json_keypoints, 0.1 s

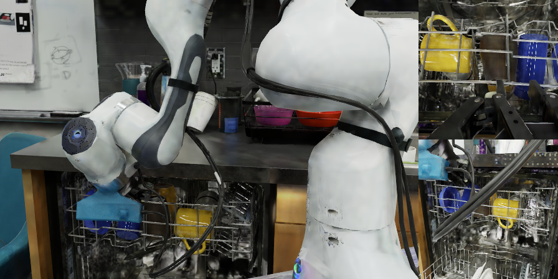R 563 178 -88, 65 -39 -66, 50 86 -2, 34. Camera -431 353 294, 91 -34 -23, -35 -94 0
{"arm": {"points": [485.1, 224.9, -9.0, 548.9, 154.8, -87.5, 576.2, 201.6, -88.4]}}

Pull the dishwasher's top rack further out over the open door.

{"arm": {"points": [488.1, 224.3, -15.1, 553.6, 155.1, -92.9, 580.7, 201.4, -92.8]}}
